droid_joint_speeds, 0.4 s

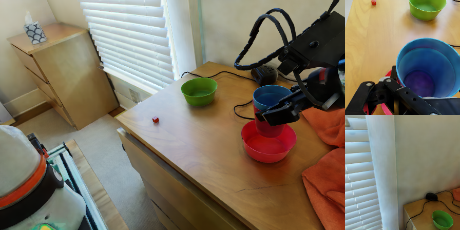R joints -15 32 -24 -108 47 93 22, 479 -166 120, -3 77 -64, 100 6 4, 76. Camera 117 -385 434, 39 69 -61, 79 -59 -17

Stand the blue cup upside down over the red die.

[-0.02, 0.01, 0.01, 0.00, 0.00, 0.00, 0.00, 0.59]
